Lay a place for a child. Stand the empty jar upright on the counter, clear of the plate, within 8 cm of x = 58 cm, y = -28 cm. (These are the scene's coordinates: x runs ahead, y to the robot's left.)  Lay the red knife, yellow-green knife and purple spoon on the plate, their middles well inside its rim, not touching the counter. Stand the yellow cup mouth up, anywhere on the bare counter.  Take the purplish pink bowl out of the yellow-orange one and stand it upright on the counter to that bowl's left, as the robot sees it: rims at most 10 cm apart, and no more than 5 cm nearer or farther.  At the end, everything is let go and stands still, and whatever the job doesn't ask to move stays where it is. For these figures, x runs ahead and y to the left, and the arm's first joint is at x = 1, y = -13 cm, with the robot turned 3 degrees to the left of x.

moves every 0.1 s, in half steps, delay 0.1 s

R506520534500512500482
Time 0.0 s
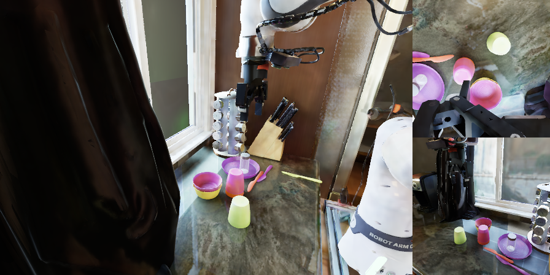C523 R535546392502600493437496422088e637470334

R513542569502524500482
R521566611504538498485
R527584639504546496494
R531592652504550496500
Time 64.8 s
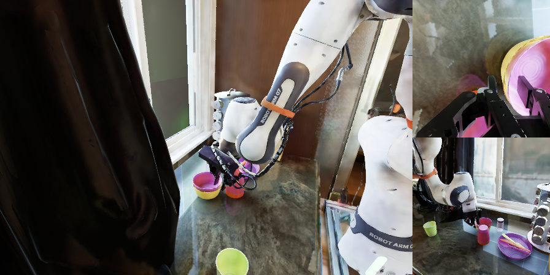C523 R513618407483598514424478562032e588470357

R499506512500498498468
R501502512500498500468
R504500510500498500471
R506500510500498500481
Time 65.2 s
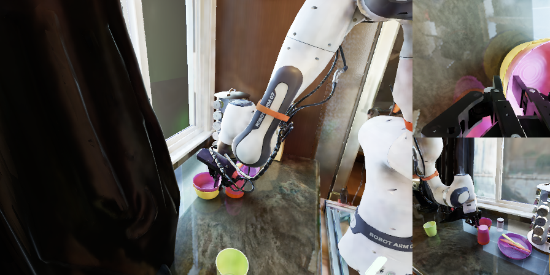C523 R512618407483598514424478562015e585471357

R506502508500498500491
R506502506
R504502502
hold
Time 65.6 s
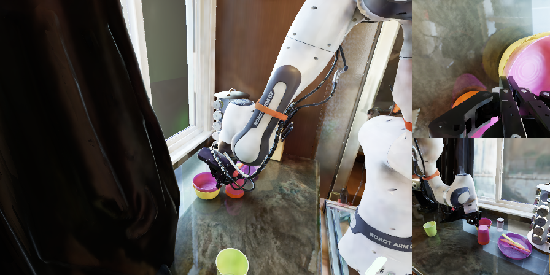C523 R513618408483598514424478561004e585471357

hold
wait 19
R502490498
R502476498
R500448498
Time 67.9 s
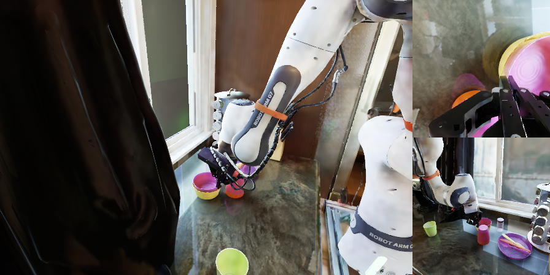C523 R513618409483598514424478561004e586471357

R500420498
R500396494
R498376494496502502497
R491384472496494502497
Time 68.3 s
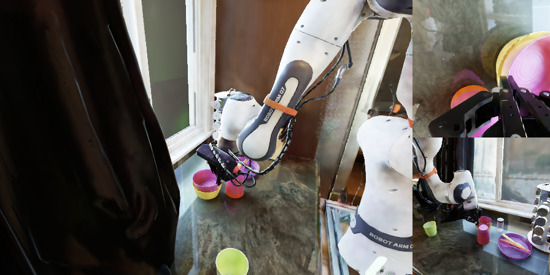C523 R513611408484598515423479560004e593469357

R486398451498486502497
R474432411498472502497
R464460376498462502497
R463498362498456500497
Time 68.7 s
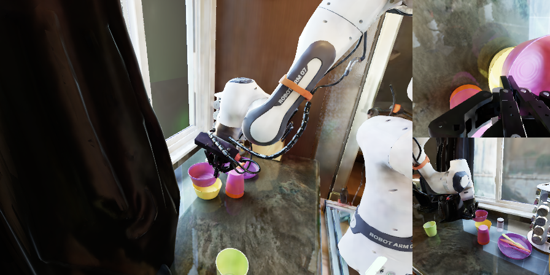C523 R509602401482598512418478553004e603467357

R466524366500454500497
R474552407500464500497
R479576445500476502497
R483584483502486502497
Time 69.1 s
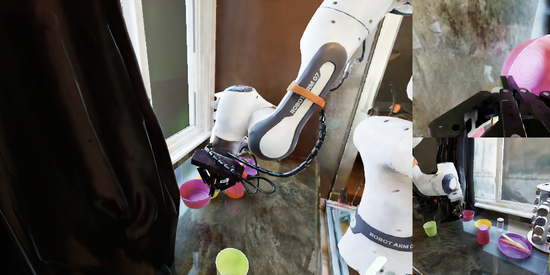C523 R505607380481598507409480536004e600467355

R484584505504492502497
R483566515506496502497
R481548513506496502497
R479522513504496504497
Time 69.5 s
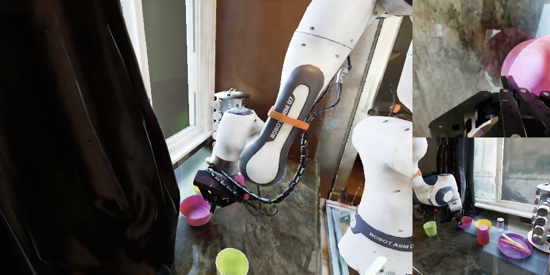C523 R506620378482598506408481533003e586470351

R477502515
R483496513
R487496513
R487496513
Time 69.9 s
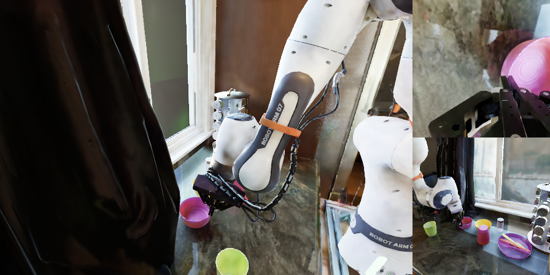C523 R505622378480598507408479532003e582472350

R487496511
R489498512
R492498508
R496500504
